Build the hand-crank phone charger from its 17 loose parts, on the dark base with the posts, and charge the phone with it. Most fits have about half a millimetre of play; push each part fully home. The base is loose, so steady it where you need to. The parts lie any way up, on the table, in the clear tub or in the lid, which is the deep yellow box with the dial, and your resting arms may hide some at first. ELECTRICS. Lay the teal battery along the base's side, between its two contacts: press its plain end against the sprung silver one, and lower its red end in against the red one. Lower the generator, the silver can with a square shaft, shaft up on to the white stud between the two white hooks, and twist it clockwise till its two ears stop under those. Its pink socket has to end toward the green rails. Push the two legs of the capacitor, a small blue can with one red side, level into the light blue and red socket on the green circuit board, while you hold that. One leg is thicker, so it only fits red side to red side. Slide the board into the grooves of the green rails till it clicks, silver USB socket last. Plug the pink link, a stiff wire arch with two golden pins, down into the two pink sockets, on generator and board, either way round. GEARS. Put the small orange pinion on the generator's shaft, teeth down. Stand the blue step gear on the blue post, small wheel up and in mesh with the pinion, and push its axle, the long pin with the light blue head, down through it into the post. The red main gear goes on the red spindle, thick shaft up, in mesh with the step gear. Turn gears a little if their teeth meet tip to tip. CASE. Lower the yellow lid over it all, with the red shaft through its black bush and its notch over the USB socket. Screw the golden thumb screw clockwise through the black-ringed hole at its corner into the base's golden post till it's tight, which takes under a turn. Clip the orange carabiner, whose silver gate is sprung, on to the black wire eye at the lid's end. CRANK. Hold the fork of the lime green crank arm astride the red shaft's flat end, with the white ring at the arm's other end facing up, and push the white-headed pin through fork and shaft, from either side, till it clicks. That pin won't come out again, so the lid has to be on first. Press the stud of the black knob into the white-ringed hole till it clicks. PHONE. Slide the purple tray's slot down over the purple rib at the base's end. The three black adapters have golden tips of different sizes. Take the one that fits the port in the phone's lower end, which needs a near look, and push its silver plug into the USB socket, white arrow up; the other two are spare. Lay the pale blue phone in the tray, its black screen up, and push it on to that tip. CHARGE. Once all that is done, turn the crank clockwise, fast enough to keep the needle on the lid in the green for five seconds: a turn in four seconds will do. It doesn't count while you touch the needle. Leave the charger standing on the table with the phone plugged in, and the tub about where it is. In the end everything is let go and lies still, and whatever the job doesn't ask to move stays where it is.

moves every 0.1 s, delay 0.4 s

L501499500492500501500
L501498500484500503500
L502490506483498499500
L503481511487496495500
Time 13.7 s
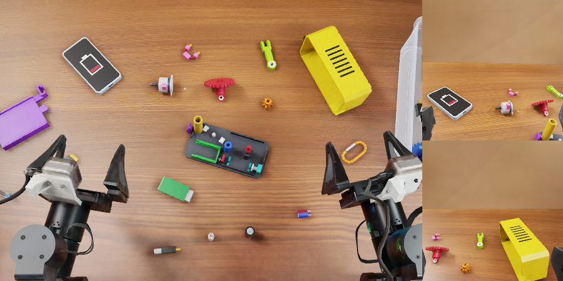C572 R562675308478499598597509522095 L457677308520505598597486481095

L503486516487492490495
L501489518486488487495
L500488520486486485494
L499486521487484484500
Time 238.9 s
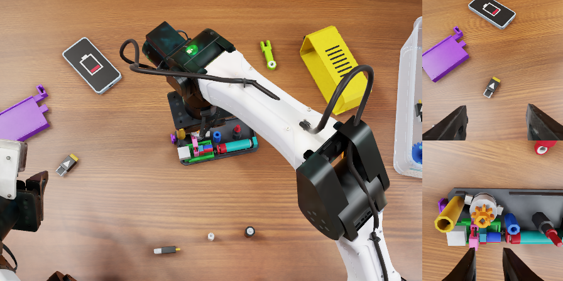C572 R502703325500600503598500522020 L432681296510571570599499487043

R545498493497503500506
R546499492497503500506
R545502492496502500500
R545505492496502500500
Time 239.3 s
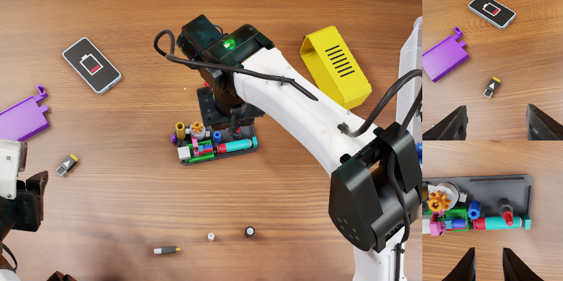C572 R514699324500600503599499516020 L432681296510571570599499487043

R545508491496502500500
R544509490496502500500
R544510491496502501506
R544511491496502501506
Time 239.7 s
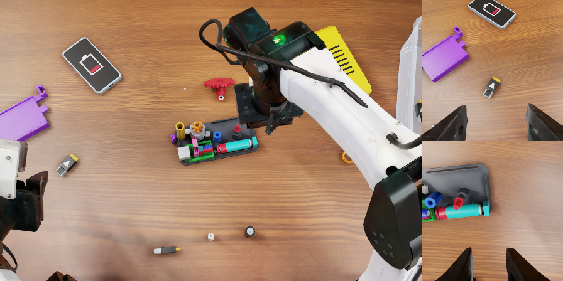C572 R529695323500600503600499510025 L432681296510571570599499487043

R543512490496501501500
R542512489496501501500
R542512489496501501500
R542512490496501502500
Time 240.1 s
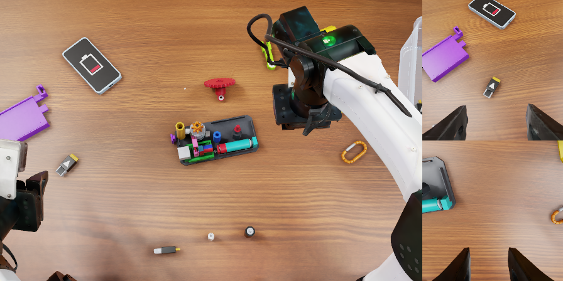C572 R544694321501600503600499504030 L432681296510571570599499487043

R542512490496501502507
R541512490496500502507
R540512490496500502500
R540512489496500503500
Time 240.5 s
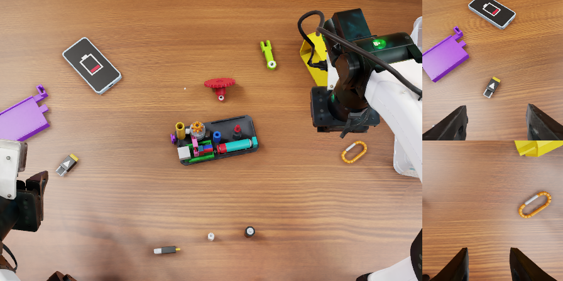C572 R559694320501600503600499498031 L432681296510571570599499487043

R540512489496500503500
R539512489496500503500
R538511490496500503500
R539510493497500503500
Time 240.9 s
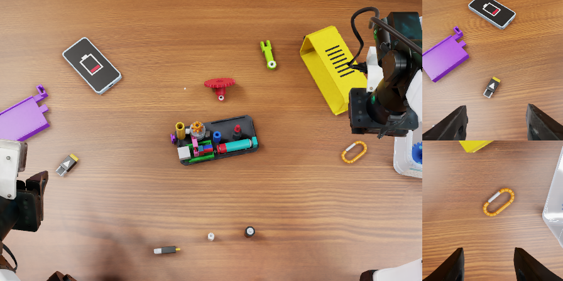C572 R574694318502600502600498492038 L432681296510571570599499487043

R539509495497500504500
R526509498497498504500
R526511499497498504500
R530513498496500505500
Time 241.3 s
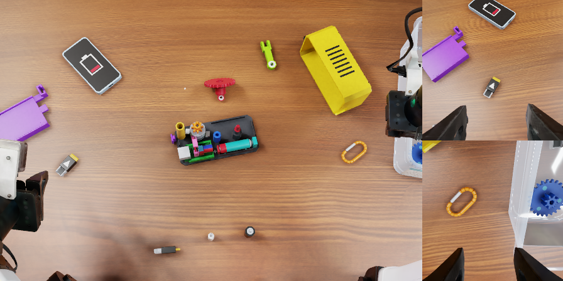C572 R588694316502600502599498487038 L432681296510571570599499487043

R539513496496502505500
R530524495496500505500
R518533494496499505500
R507536494495498506500
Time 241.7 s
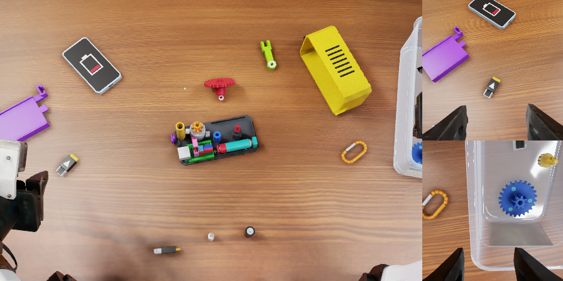C572 R600693315503600503599497484038 L432681296510571570599499487043

R500540491493498507500
R497540491494498507500
R495538492494499507500
R494535491494499507500
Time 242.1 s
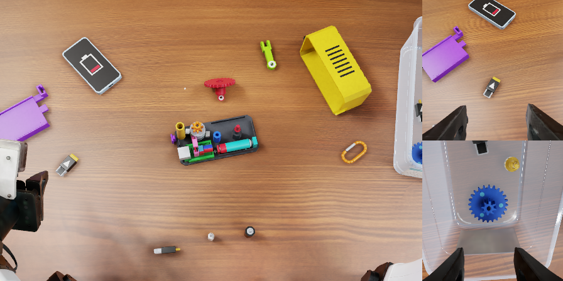C572 R610695315504600503598497481038 L432681296510571570599499487043

R495532493495499506500
R495530494496499506500
R495530495496499505500
R495530494496499505500
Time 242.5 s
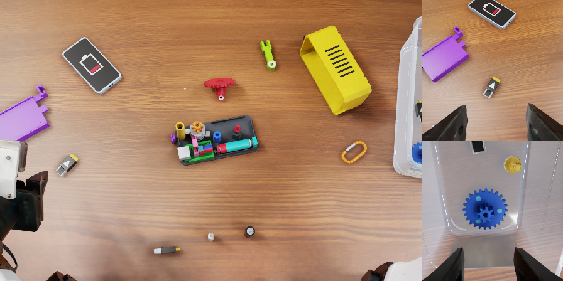C572 R611701315504600502598497482038 L432681296510571570599499487043

R495530494496499506500
R494527493495499506500
R493525492495499506500
R493523491495499506500
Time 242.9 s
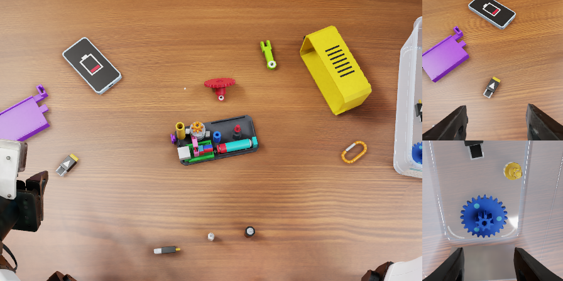C572 R612704316505600504598496482038 L432681296510571570599499487043

R493523491494499506500
R493522491495499506500
R493522491495499506500
R494518493496499505500
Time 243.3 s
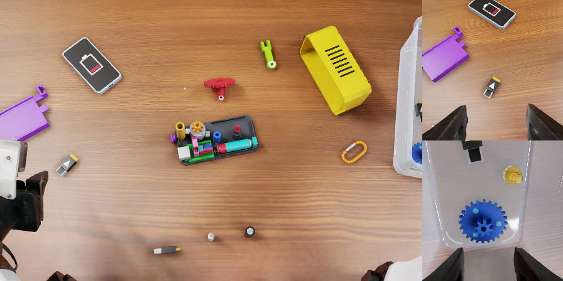C572 R612705316505600505598496482038 L432681296510571570599499487043

R497510496498499504500
R499504499
hold
hold
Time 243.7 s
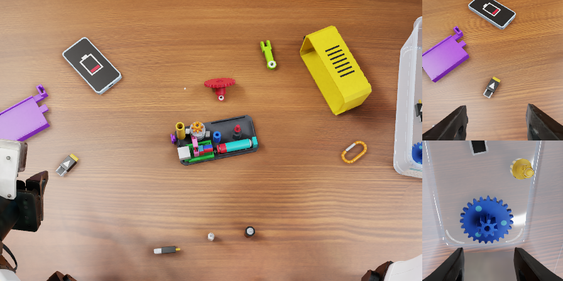C572 R611709315502600501599498483038 L432681296510571570599499487043

hold
hold
hold
hold
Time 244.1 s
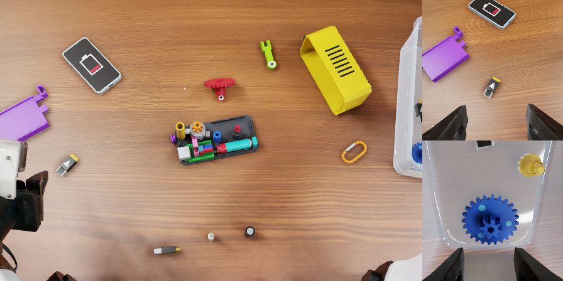C572 R610711314499600500599501484038 L432681296510571570599499487043

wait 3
R500507500500493499500
R499514499499486499500
R498518498498487500500
R498517497498491500500
R499513499499495499500
R499507499
R499506500
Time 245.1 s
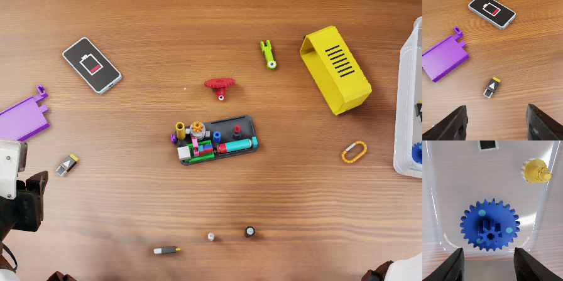C572 R611714314499600501599501490038 L432681296510571570599499487043

R499507500
R499508500
R499509499
R499508500
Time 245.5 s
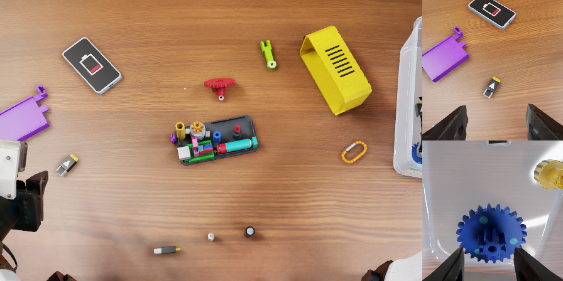C572 R610718314499600500600501495038 L432681296510571570599499487043

R499505499
R499502499
hold
hold
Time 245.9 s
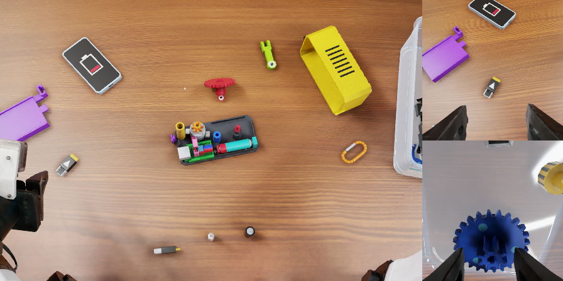C572 R610721314499600500600501495038 L432681296510571570599499487043

hold
R500500500500499499463
R501500500500500500463
R500500500500500500479
R500500500500500500479
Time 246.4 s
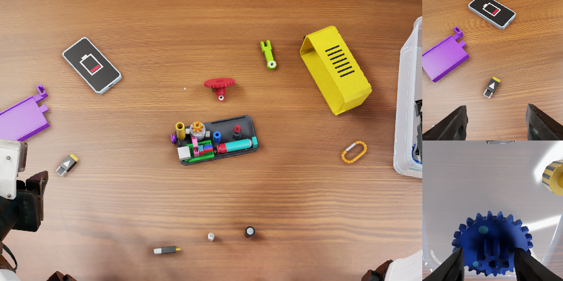C572 R610721314499600500600501495038 L432681296510571570599499487043

R500500500500500500479
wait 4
R502479503501500499490
R503458506503500499490
R505442510504500498490
R509431518509500495490
R509428517510500494490
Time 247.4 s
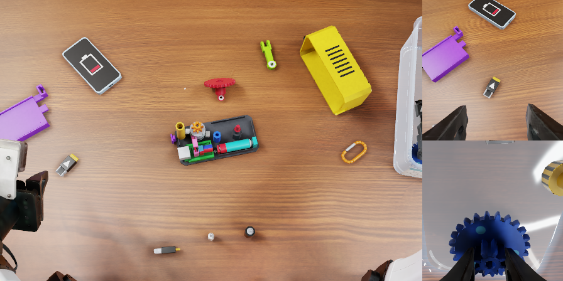C572 R610721314499600499600501495022 L432681296510571570599499487043

R507431513509500495490
R500432512508500496490
R493432511508500496490
R479450511508499496490
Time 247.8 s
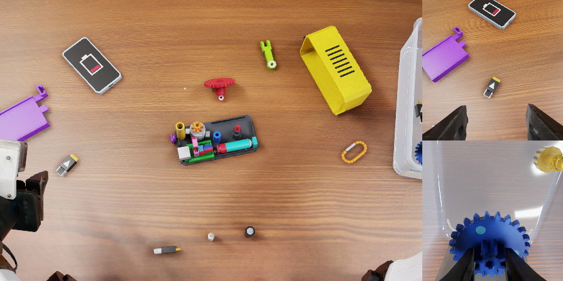C572 R609709312496600495600503495022 L432681296510571570599499487043

R468468511508499496490
R460482508506500497490
R468488502504502499490
R468490500503503499490
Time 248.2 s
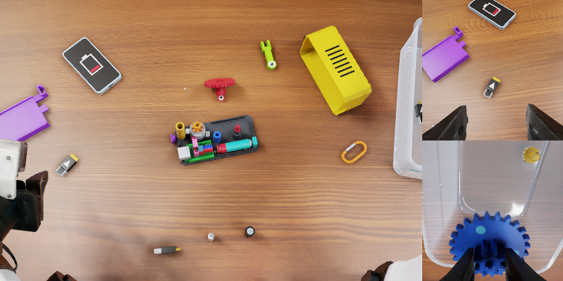C572 R608693313497600495600503497022 L432681296510571570599499487043

R464489501503503499490
R457488502503502499490
R470487501504503499490
R471488501504504499490
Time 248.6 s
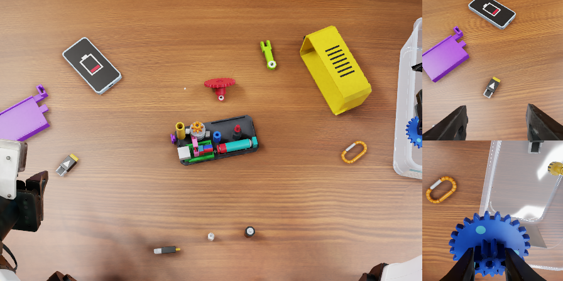C572 R596690316498600498600502502022 L432681296510571570599499487043

R466488501504503500490
R458489501503502500490
R469489500503503500490
R470488502504503501490
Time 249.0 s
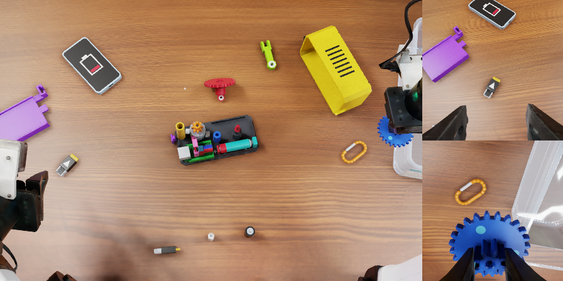C572 R584690317499600497600502504022 L432681296510571570599499487043

R466487505504503501490
R458486507504502501490
R468486509504503501490
R468487510504504501490
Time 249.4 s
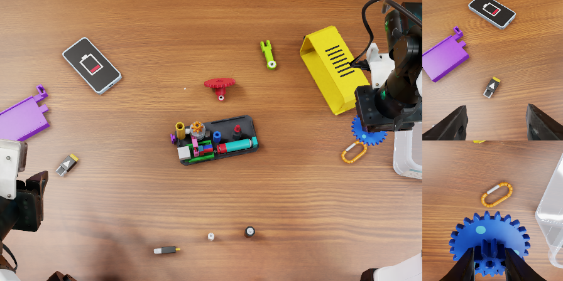C572 R573690318499600497600501506022 L432681296510571570599499487043

R464489509503503501490
R456489509503502501490
R467489508503503502490
R467488508503503502490
